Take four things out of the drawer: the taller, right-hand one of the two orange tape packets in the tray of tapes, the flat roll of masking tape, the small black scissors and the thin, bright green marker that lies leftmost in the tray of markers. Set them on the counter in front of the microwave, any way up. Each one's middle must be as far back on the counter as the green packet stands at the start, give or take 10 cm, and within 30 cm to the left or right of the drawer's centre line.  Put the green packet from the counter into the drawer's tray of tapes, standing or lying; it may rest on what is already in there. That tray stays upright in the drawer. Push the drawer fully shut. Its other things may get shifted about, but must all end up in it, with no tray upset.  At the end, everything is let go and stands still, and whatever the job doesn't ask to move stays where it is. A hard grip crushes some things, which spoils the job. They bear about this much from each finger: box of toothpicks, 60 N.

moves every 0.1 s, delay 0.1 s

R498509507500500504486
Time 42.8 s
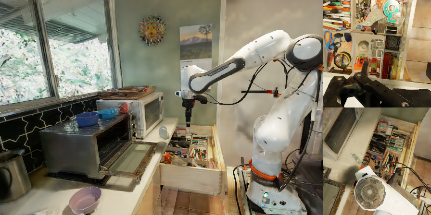C513 R539583477501599511480511403088e633490403

R496518515500500508486
R493536530501500516489
R491551541501499522500
R490563548501499526500
R490569552501499528500
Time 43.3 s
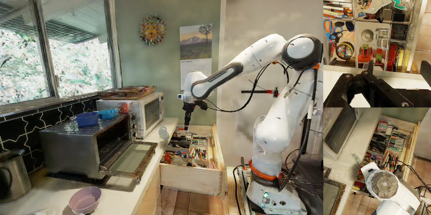C513 R536595488482597512478508403074e631490409

R485572552501500527500
R482572553502500525500
R480556546504500519500e458511574
R481547540505500514500e468516570
R484536534505500510500e479516560
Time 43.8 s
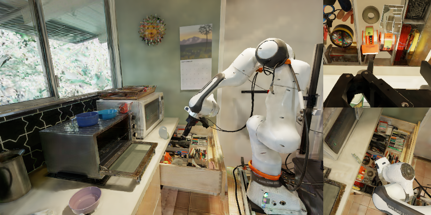C513 R532615500456589510476499403074e622490426

R481539537505500511500e498531579
R485538531504500509500e505532574
R479547529502499510500e514547589
R472555525500499511500e520563599
R465560521499499511500
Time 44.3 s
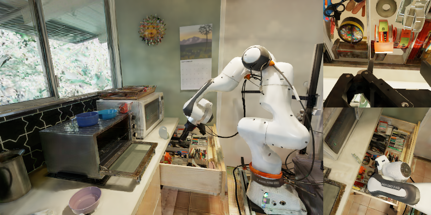C513 R527628511449584516476504403074e618499447

R459560520498499511500
R462551519499499509500
R465541520500500507500
R475525519502500505500
R484513517503500503500
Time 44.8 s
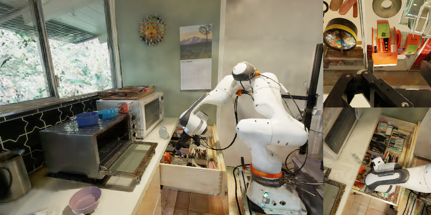C513 R517646513442581512476498403074e619516469

R490504516503500502500
R495501515504500501500
R496500514504500501500
R496500512504500501500
R497501509
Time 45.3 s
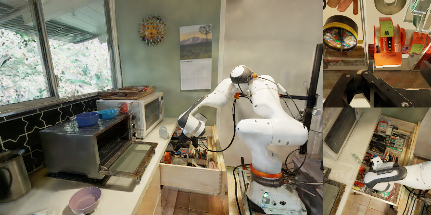C513 R515646515441580513476498403074e619520473

R497502506
R498502503
R499501501
hold
hold
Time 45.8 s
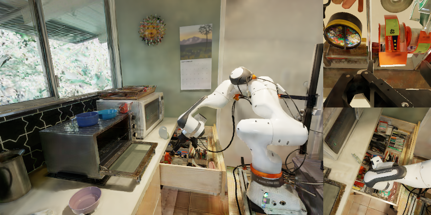C513 R514647517440579515476500403074e619522474

hold
hold
R497503500500495500500
R494508501500490499500
R488516501499491500500
R483522502498493500500
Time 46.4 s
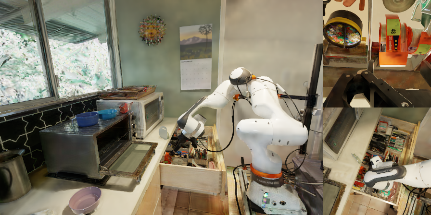C513 R513648517440579513481502402074e618523475

R481524501498496500500
R479525500497497501500
R481522501498498501500
R483519503
R488513504
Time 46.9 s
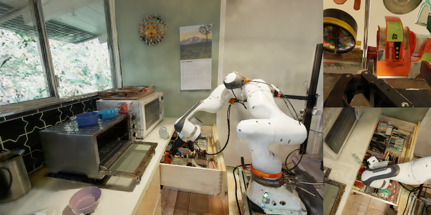C513 R508656517440579510485501401074e613528478

R493507504
R496502504499500501460
R498499504500500500460
R499498503500500500460
R499498502500500500460
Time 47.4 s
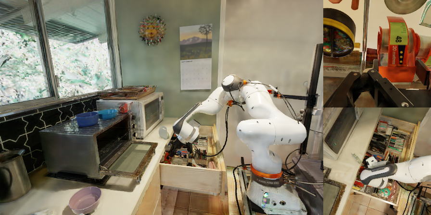C513 R506659518440579510485500401060e611532480

R499498501500500500460
R499498501500500500460
hold
hold
hold
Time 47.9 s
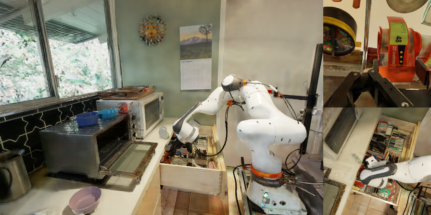C513 R505659518439579510485501401060e611531480

hold
R501490499
R502481499
R510470497
R518461494
R533451488
R546446483497500499490
R548454480496500499490
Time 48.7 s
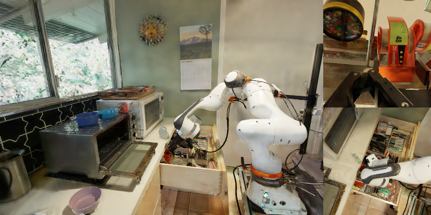C513 R507648521438578511485503401060e614525476

R544464479496500498490
R532480480497501497490
R518489482497501498490
R509496483497501498490
R505498484497501499490
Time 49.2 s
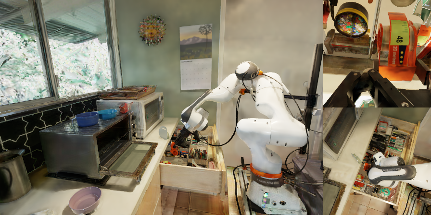C513 R518637519439578511486503401060e624514467

R505498487497501499490
R505498489497501499490
R506498491
R505498494
R504499497
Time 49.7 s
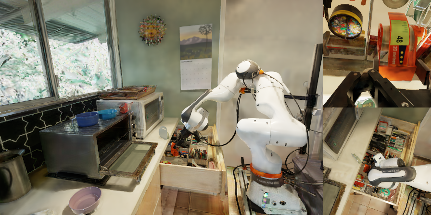C513 R519637516439579509485501401060e624512466

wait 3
R498500501
R498500501
R498500501
R498500501
R498500501
R498500501
R498500501
R502492509
R506484518
R515468535
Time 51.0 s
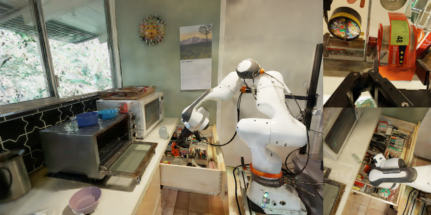C513 R520637516440579509485500401060e624511464

R523455549
R528445560
R530440564
R522441568
R514443570e494495495
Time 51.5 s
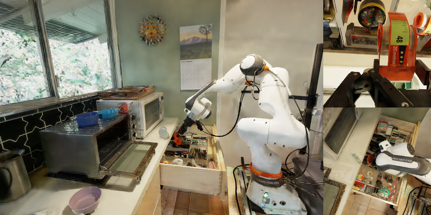C513 R528618537438578509485499401060e625505457

R498452573e489509514
R484460577
R465473577
R449483576
R443497569
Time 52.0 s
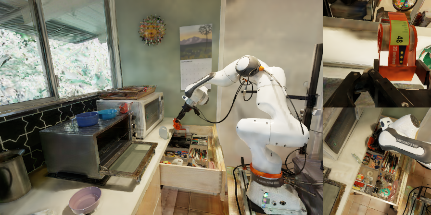C513 R525600559440579510485501401060e621506459

R443508563
R457520551
R470526541e479550538
R484528530e488540529
R492527523
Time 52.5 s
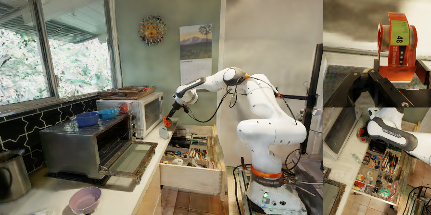C513 R508602575439579509486500401060e611520473

R497518517
R497510513
R496504511502500499516
R496501509502500498516
R496501508502500498516
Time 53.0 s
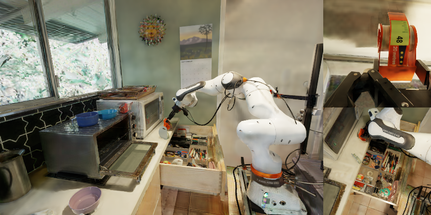C513 R507607578438578508485499401066e610526477

R497502507501500498510
R499504504
R501505503
R502504502
R502502501
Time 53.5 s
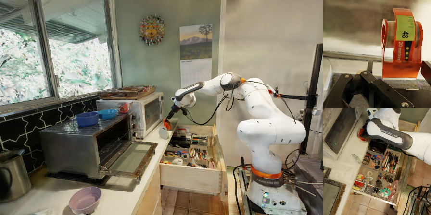C513 R506608580440579509485500401076e609527478

hold
R500498499
R500498498
R500498498
R500499498
R500499498
R500499498
R500499499
R501499499
R501499499
R501499499
R501499499
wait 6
R509491497
R516481496
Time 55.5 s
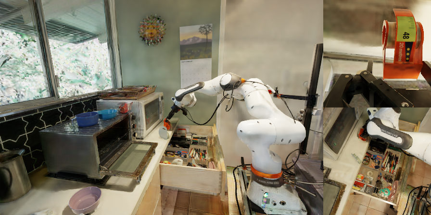C513 R507608580440579509485500401076e610526477

R529472484497506499500
R539467472494511498500
R544479448487523495500
R545494428481534492500
R545508414478542489500
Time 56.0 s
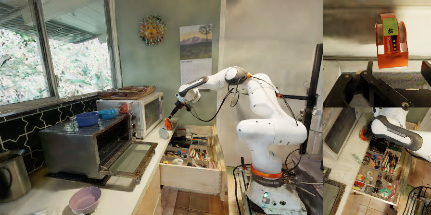C513 R516599574443581510472492404076e613517470

R546515408477546487500e486434416
R549523408478549486500e480444416
R551528411478551486500
R544540417479551486500
R536549422479550487500
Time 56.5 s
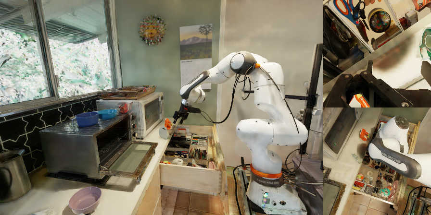C513 R529606542462592507424474441076e609498447

R522562435481546489500
R510572446483541491500
R497581461486535492500
R487588470487530495500
R477591479488526497500e495542572
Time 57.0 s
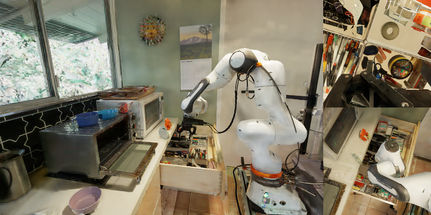C513 R537630516483598498402483500076e604497443

R472593484489524499500e490551575
R468581493491518500500
R464568502493512502500
R462550510496507502500
R463538515499504503500
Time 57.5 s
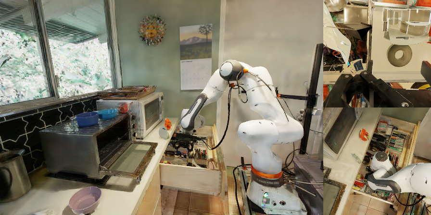C513 R530656509486599490403488523076e600508460

R471525514500502502500e491530527
R479517512e496521519
R486512509
R489509507
R491507505
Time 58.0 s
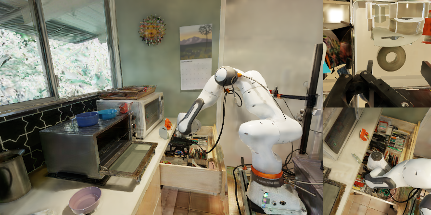C513 R525661512485599491404488525076e597515466

R491507505
R492506503
R493505502
R495503501
R496501500
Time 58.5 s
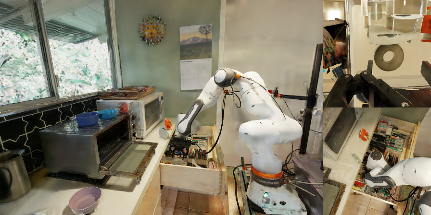C513 R524663513485598490404487525076e597516468

R497499500
R499498499
R500498499
R501498499
R502498499
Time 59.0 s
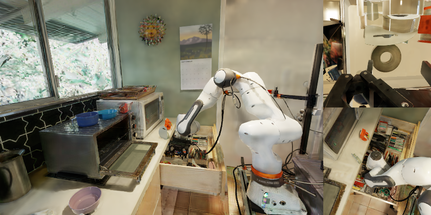C513 R523663513484598491404486525076e597518469

R502498500
R502498499
R502498499
R502498499
R502498499
R503508499500500498500
R503517499500500496500
R504527499499500495500
R502535499499500495500e492525517
R500535501499500497500e495528520
R499533504
R499529506
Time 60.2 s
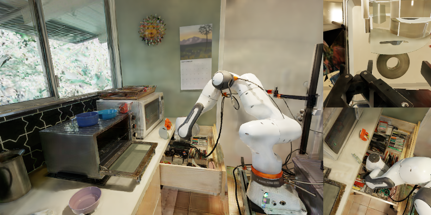C513 R524670511488599490403491525076e595521471

R498525507
R498519507e501519513
R497514506e501515510
R497510505
R498508504
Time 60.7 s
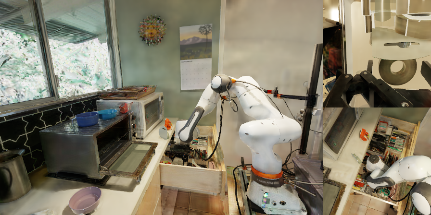C513 R524675512489599490403491525076e595526474

R498507504499500500460
R498506504499500500460
R498506503499500500460
R499505501499500500460
R500505500499500500460
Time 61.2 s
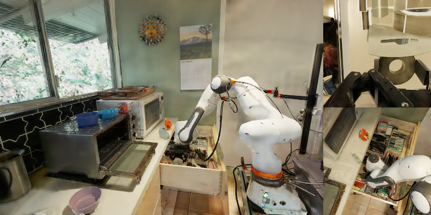C513 R523676513488599491404491525059e595527475

R500505499499500500460
R500505499499500500460
R500505499
R500505499
R500505499
R500505499
R501497500
R501489502
R503479503
R506470503
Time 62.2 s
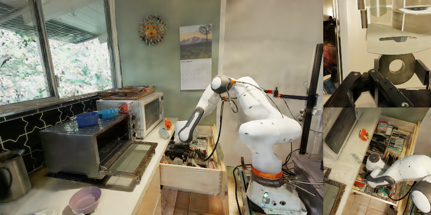C513 R523675513487599491404490526059e596526475

R511458501e523474487
R517448499e526465480
R520450497500498497490
R523457493500498496490
R520472488500497496490
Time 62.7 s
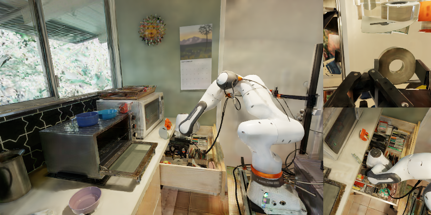C513 R524662518485598491405488528059e604522473

R515483485500497497490
R512490484499497497490
R510493484499497497490
R509493486499497498490
R509493487499497498490
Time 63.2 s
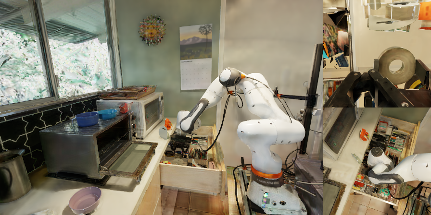C513 R526659517486599491404489526059e605518471

R508492489
R507493493
R504495496
R502498499
hold
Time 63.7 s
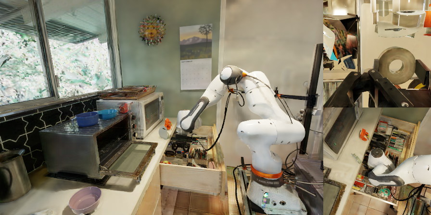C513 R528657514488599490403491524059e605515468

R499502501
R498503501
R498503501
R498503501
R497503501
R497503501
R497502501
R498502502
R498501502
R498500503
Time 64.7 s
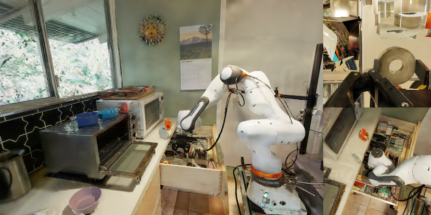C513 R529657513489599490403491525059e605515468

R498500503
R498500503
R498500502
hold
hold
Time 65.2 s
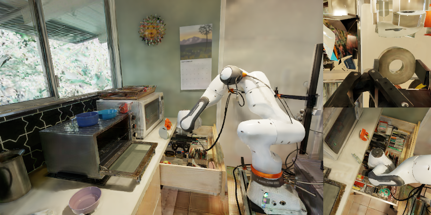C513 R528657514488599490404491525059e606515468

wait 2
R503488499
R506476498
R509453492
R514433485
R513420470501500496490
